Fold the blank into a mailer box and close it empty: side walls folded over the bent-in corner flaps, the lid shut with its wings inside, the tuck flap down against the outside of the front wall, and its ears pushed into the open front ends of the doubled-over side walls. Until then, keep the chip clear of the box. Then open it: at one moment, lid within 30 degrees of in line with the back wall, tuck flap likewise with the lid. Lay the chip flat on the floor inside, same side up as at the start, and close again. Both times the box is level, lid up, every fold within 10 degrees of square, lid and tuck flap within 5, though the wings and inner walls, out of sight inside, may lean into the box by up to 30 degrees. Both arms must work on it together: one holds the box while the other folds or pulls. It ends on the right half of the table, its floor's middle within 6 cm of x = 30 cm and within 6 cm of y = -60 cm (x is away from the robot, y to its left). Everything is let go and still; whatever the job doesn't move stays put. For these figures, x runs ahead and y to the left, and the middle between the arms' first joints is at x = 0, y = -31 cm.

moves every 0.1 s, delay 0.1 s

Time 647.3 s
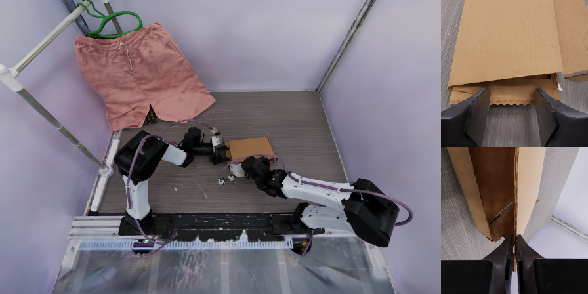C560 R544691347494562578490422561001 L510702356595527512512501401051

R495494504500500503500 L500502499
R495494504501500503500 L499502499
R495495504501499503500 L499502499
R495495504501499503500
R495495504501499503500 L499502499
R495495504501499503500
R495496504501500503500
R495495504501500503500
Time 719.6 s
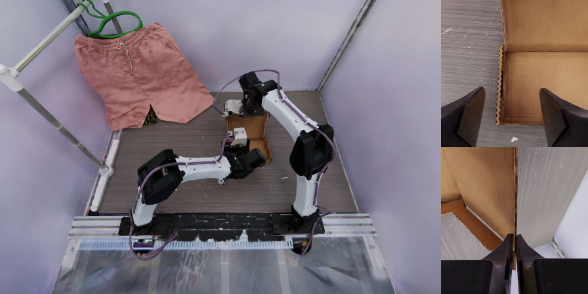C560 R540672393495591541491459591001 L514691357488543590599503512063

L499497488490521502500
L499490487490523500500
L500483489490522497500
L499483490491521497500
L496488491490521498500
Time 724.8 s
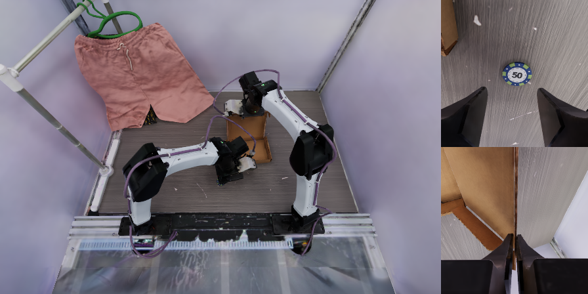C560 R540672393495591541491459591001 L502703328520598506519502402057

L499517497
L499517497
L497514496500499502500
L495511495
L495509495
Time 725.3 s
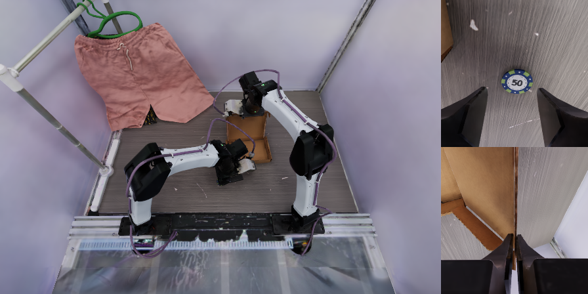C560 R540672393495591541491459591001 L502707328520598505520501402057

L496507495
L496506495
L496506495
L496506496
L495506496
L496505497
L498503499
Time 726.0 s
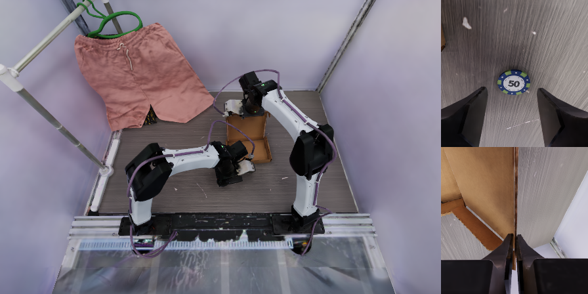C560 R540672393495591541491459591001 L501709326518598504520501402057

L501499502
L501498503
L500498502
L500498501
hold
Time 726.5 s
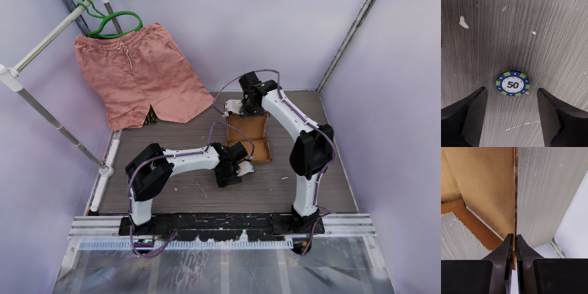C560 R540672393495591541491459591001 L501709326518598506520502402057

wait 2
L500501500
L500503500
L500506500
L500507500
L501508500
L501509500
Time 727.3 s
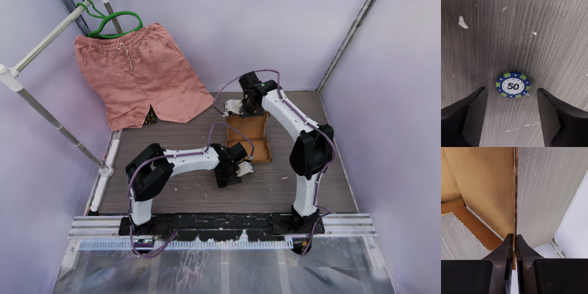C560 R540672393495591541491459591001 L501710326519598506520502402057

L501510500
L500512499
L500511499
L500509499
L500508499
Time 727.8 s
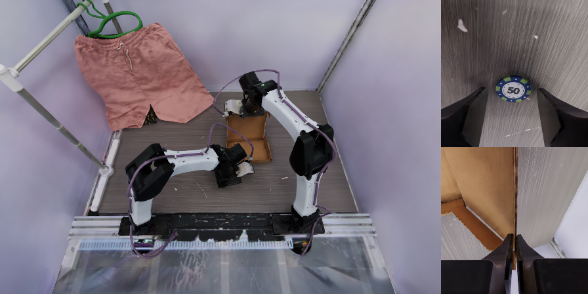C560 R540672393495591541491459591001 L501711326520598507520503402057

L499508499
L499508499
L499508498
L498507498
L500500500500500500500
hold
L500499500
L500498500
L499497500
L499496500
L499496500
L499495500
L499494500
L499494500
L499494499499500501500
L498494499498501502500
L499494499498501502495
L500494500498501502495
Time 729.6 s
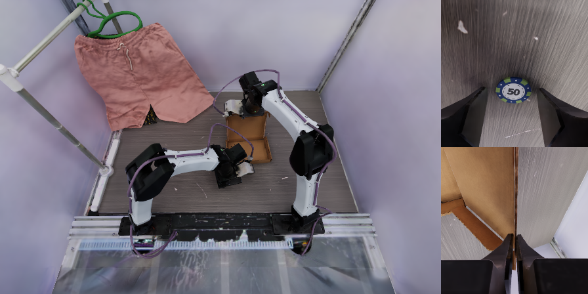C560 R540672393495591541491459591001 L501711326518598506520502402056

L502495501499501500490
L503497501499501500492
L502498501499501500494
L503498501
L502500501
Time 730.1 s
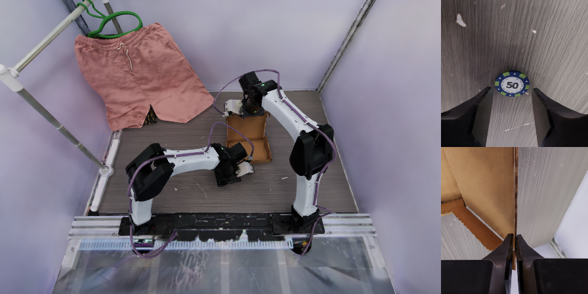C560 R540672393495591541491459591001 L501709326518598505520502402045

hold
L500502499
hold
hold
L501500501500500499495
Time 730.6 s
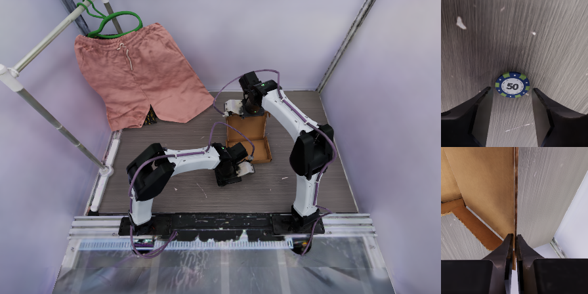C560 R540672393495591541491459591001 L501710326517598505519501402045

L501500501500500499495
L501500501500500499490
L501500500500500499493
L501500500501500500495
hold
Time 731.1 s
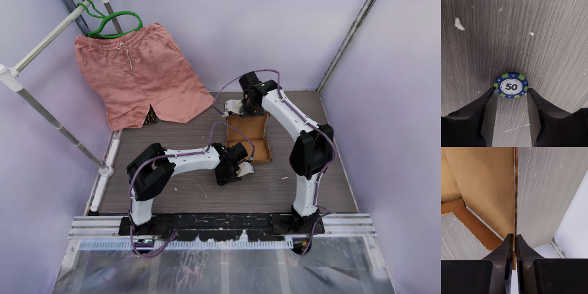C560 R540672393495591541491459591001 L501710326518598504519501402034

hold
hold
hold
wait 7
L497495498499499501500
L494490496498499502500
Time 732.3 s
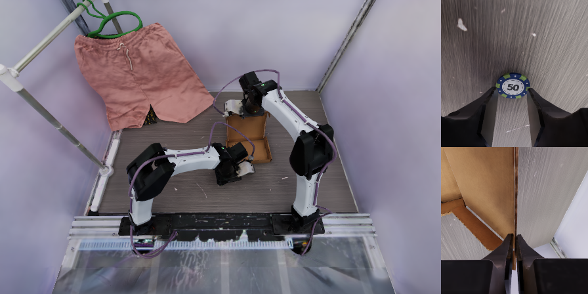C560 R540672393495591541491459591001 L501710326518598505519502402034

L493478495498500503500
L492466495497500503500
L496452502499500501500
L498444509
L499454509501500498500
L499468506501500497500
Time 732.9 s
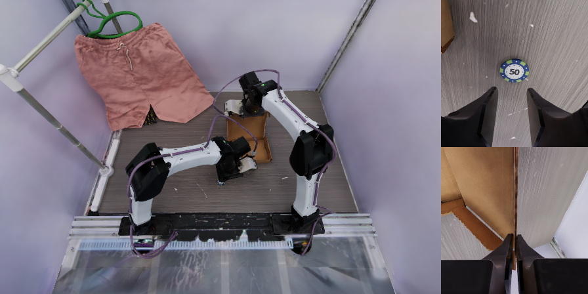C560 R540672393495591541491459591001 L504698328518598505519502402034

L492484501
L491490500
L493491500
L493490500
L493490500
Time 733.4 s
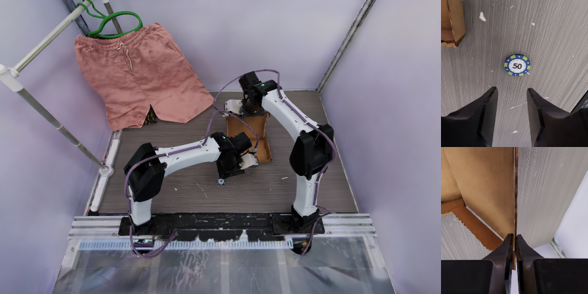C560 R540672393495591541491459591001 L503696328518598505519502402034

L494491500
L496493499
L499497498
L500501498
L501503498
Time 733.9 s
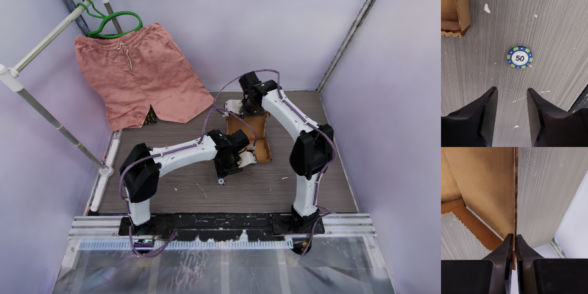C560 R540672393495591541491459591001 L501693329518598506519502402034

L501503499
L501503499
L501502499
L501502500
L501502500
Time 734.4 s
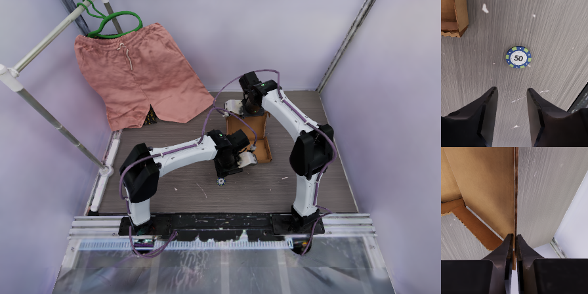C560 R540672393495591541491459591001 L502693328519598505519501402034

L501502500
L501502500
L500502500
L500502500
L500502500
L500502500
L500502500
L500502500
L500502500
hold
L504514500500500499521
L508525500500500497521
L506535497499500498515
L504536496
L504529497499499499500
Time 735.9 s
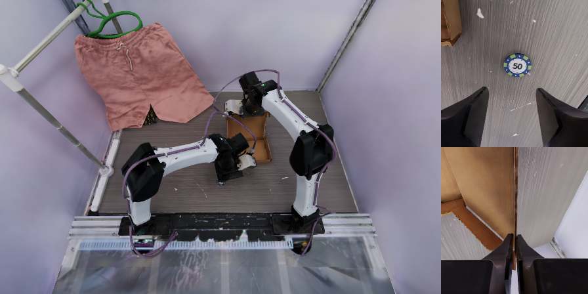C560 R540672393495591541491459591001 L501702327518598503519500402054

L504520499
L504515499500499498500
L502514498
L501514498500500500500
L501512498
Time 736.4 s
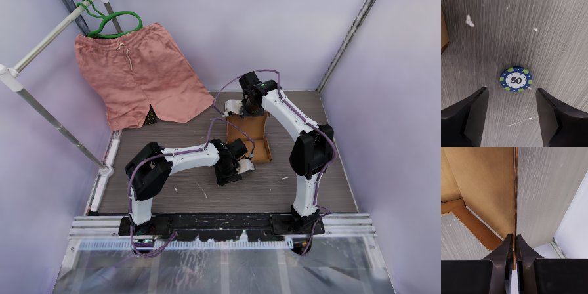C560 R540672393495591541491459591001 L501708327519598503519500402054

L501509498
L500505498
L501504498
L501505498
L501506498
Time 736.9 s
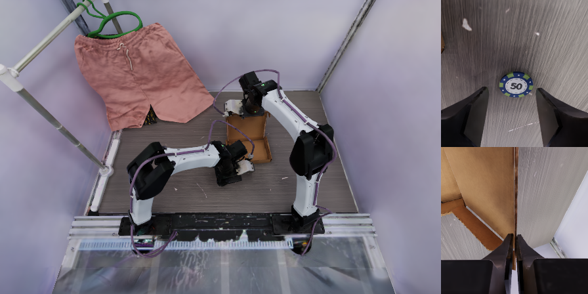C560 R540672393495591541491459591001 L501709327519598503519500402054

L500507497
L499508497
L500508497
L500508497
L500508497
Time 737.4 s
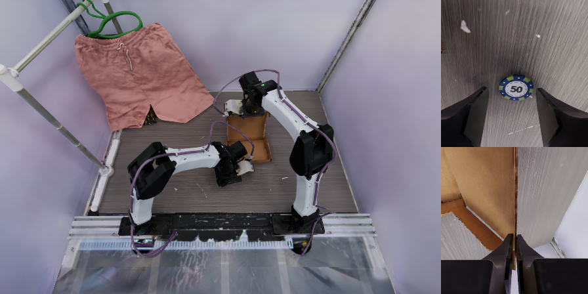C560 R540672393495591541491459591001 L501711327519598503519500402054

L499506497
L500505497
L500504498
L500504497
L500504497
L500504497
L500504497
L500504497
L500504498
L500504497
L500504497
L500504497
L500504497500499501494
L500504497500499501494
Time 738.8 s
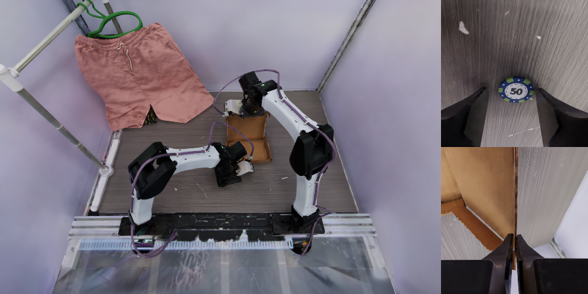C560 R540672393495591541491459591001 L501712327519598503519500402053

L500504497500499501493
L500504496
L500504496500500501489
L500504496500500501489
L499503496499500501491
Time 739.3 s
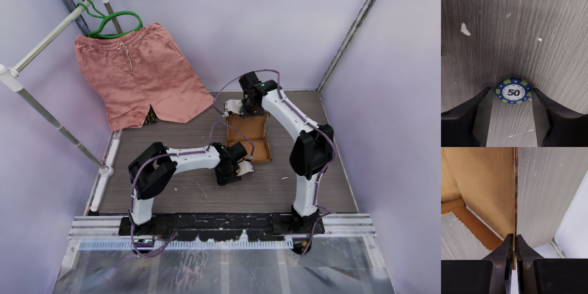C560 R540672393495591541491459591001 L502712327519598504519501402039

L498504498
L498503498
L498503498
L498503498499500501507
L498504498
L498503498
L498503498
L498504498
L498503498
L498503498
L498503498
L498503498
L498503498
L498503498
L498503498
L498503498
L498503498
R501501497496500499500 L496500496
R502503494492500499500 L494496495498500503500
R502502494489500498500 L492485494498500504500
R501503495488500499500 L491474493497500504500
R502504494488500499500 L496462498498501503500
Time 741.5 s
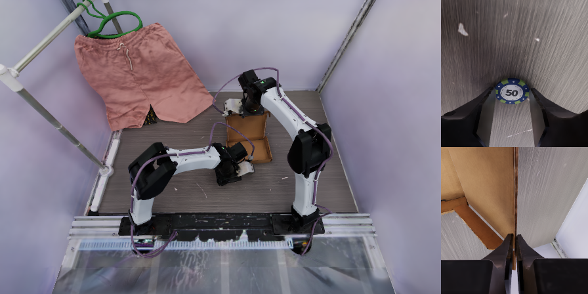C560 R539672393497593536490464593001 L500711326516599503519499402039

R503504493488500499500 L503451506
R504503492488500499500 L517454521
R503503493488500499500 L522464531
R503504492490500500500 L518478529
R503504494491500500500 L513490530498501503500
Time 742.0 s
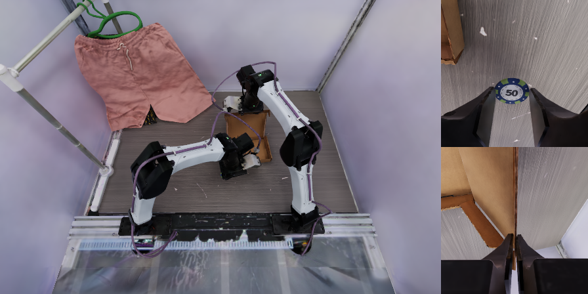C560 R539672393498596527489473596001 L509700332519598504519501402039

R503503495491500500500 L511492532497501504500
R502502497492500500500 L512487530498502502500
R501504499495500501500 L514489532498504501500
R502504498496500501500 L512492530497505503500
R501502497 L516494532498506502500
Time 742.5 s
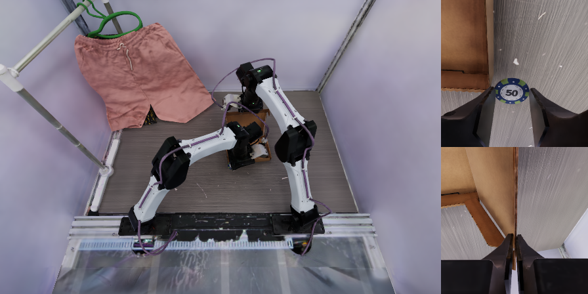C560 R539672394498597523490477597001 L516701343515599502518499402039

R501502498 L514497531498505501500
R501502498 L508495524498504501500
R501502498 L504491519499504500500
R501503498 L500488513499503500500
R501503498 L497492509499502500500
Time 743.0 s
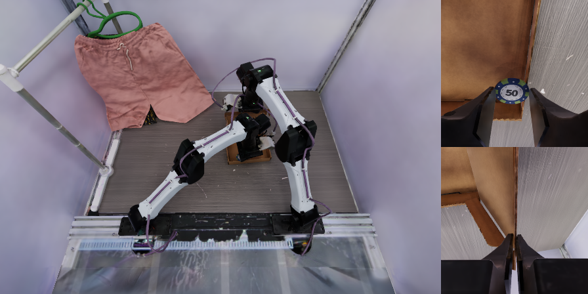C560 R539672394498597523490477597001 L525704353517599502514500401039

R501503499 L496495507499501499500
R500502499 L495498507
L497498509501501498500
L498499509
L499501510
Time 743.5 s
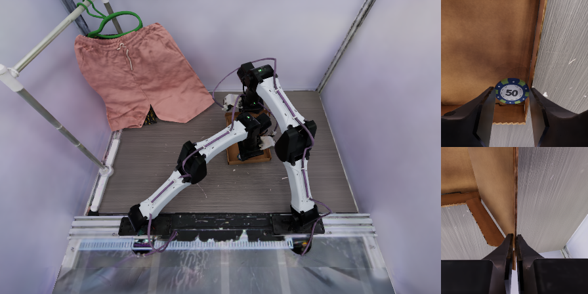C560 R539672393497598521490478597001 L526705354517599501514499401039

L499500511502500498500
L498500510
L497500509501500499500
L497500509
L497500509
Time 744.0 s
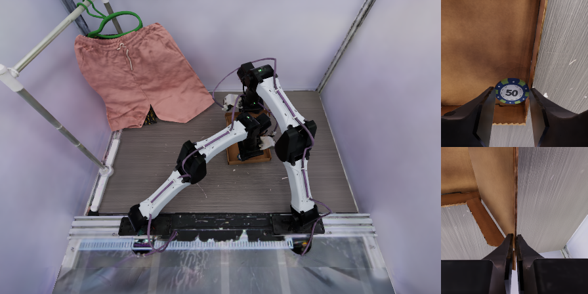C560 R539672393497598521490478597001 L526705354517599502514499401039

L497500509
L497500509
L497500509
L497500509
L497500509
L497500509
L502495511503494493500
L507490513504489488500
L503486510504485487500
L500483507503484488500
L501483507503488490500
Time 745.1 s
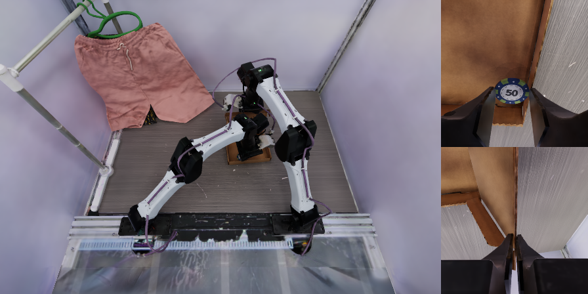C560 R539672393497598521490478597001 L525705354523597505523500403039

L502484507503493492500
L501484515504491490500
L500484523506487487500
L495485526506484486500
L492486528506484488500
